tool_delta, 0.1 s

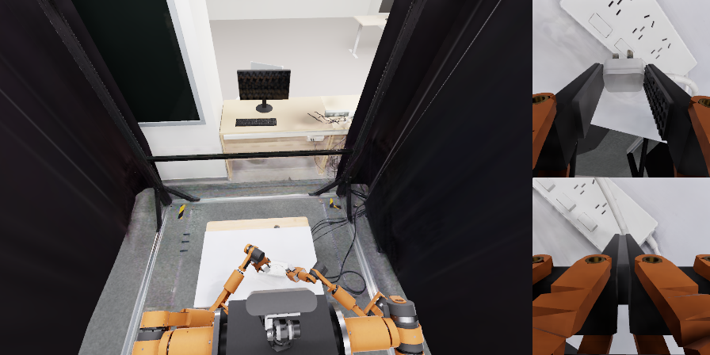R 128 1406 438, -27 88 39, 82 0 57, 0. L -8 1391 451, 27 96 2, 80 -23 56, 34. Camera 1511, 0 76 65, 100 0 0

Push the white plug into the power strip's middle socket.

R515504536505500492500 L502522494500491481466
